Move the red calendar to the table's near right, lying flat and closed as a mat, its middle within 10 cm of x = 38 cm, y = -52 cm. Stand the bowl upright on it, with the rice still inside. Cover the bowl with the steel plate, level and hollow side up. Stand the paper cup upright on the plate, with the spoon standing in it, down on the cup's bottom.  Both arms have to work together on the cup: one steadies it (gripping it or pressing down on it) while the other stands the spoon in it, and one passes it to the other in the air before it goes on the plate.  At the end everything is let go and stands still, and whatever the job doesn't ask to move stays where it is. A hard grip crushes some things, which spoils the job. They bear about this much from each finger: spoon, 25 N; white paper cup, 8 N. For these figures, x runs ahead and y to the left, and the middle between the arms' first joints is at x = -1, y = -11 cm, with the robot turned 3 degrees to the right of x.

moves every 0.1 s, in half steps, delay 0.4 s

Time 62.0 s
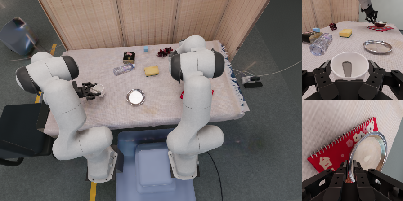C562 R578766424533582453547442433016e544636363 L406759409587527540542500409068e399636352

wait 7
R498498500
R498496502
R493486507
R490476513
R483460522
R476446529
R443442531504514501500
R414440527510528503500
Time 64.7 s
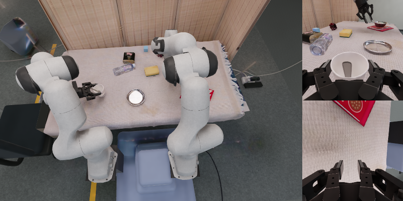C562 R526756427498586449499448414030e536635361 L406759409587527540542500409068e399636352

R351552482477560505500
R381552482479550505500
R426538492485534504500
R459520503492522503500
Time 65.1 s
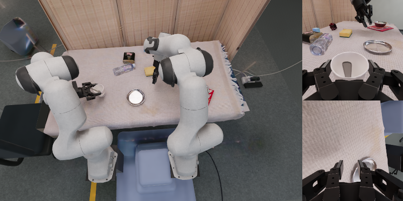C562 R500759423477580445473441424030e533637362 L406759409587527540542500409068e399636352

R476506511496516501500
R480498515498514502500
R480496515499512504500
R480498514499512504500
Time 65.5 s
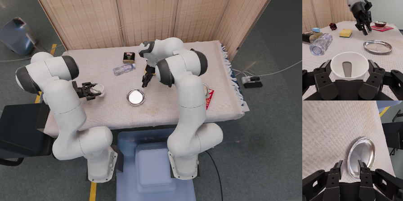C562 R485766419465575443460434437030e530642365 L406759409587527540542500409068e399636352

R487500510500510502500
R493502507500506502500
R496504503
R500504502
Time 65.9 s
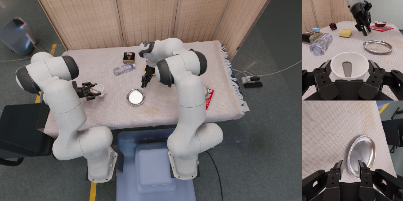C562 R484766419464574444459433438030e530642365 L406759409587527540542500409068e399636352

hold
hold
hold
hold
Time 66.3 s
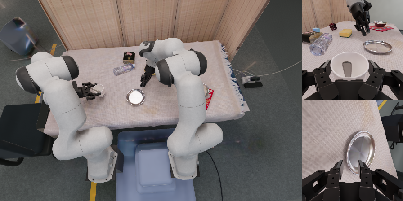C562 R482766420461574445457432440030e530642365 L406759409587527540542500409068e399636352

R495512491500498500493
R492522485500498500493
R488530480500498500494
R485534476
R485530476
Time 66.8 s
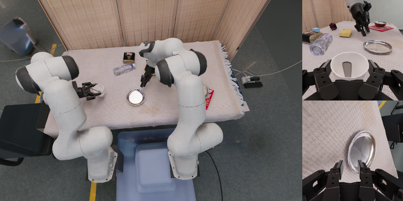C562 R483766420461574445457432440029e530643366 L406759409587527540542500409068e399636352

R489520478
R491514479
R491510477
R491508475
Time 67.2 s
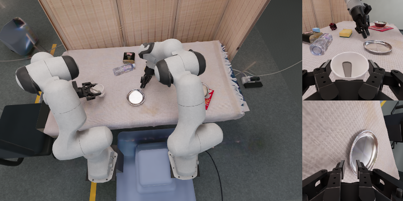C562 R482770419461573445457432441023e529644366 L406759409587527540542500409068e399636352

R490510472
R491510475
R493506477
R496504481
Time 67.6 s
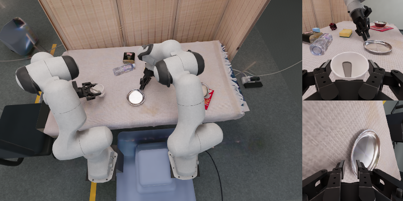C562 R480772418461573444456432441023e528646367 L406759409587527540542500409068e399636352

R498502484
R498500486
R498500486
R498500486
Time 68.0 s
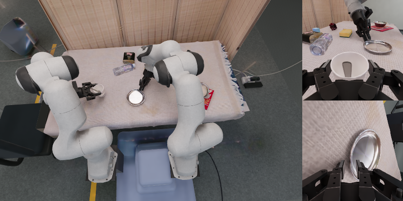C562 R479774417461573444456432441023e528646367 L406759409587527540542500409068e399636352

R498500486
R498500486
R498500486
R498500486500500500477
R498498484500500500477
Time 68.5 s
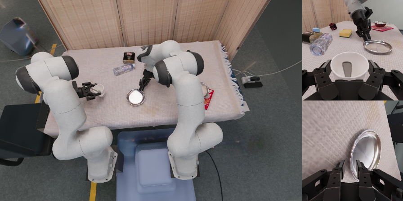C562 R479774417461573444457432441023e528646367 L406759409587527540542500409068e399636352

R498496486500500500479
R501492492500500500493
R504494497500500498494
R506494501500500500494
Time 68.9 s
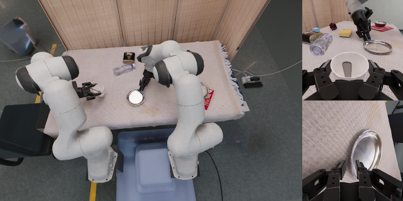C562 R479774416461574445457432440015e528646367 L406759409587527540542500409068e399636352

R506496503502500500494
R504496503
R503496504
R504496503
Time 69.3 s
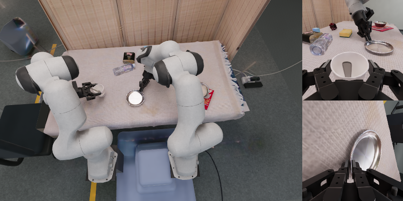C562 R478774414461573444457432441006e527645366 L406759409587527540542500409068e399636352

R504496503
R504498503
hold
R502496500
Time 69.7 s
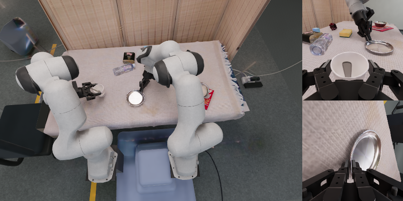C562 R479774414461574445457432440006e527644366 L406759409587527540542500409068e399636352

R500494500
R500480500
R500466500
R526446503498488500494
R551430509496476499494
R599428517496460497494
R634432528499450496494
R655444537499446496494
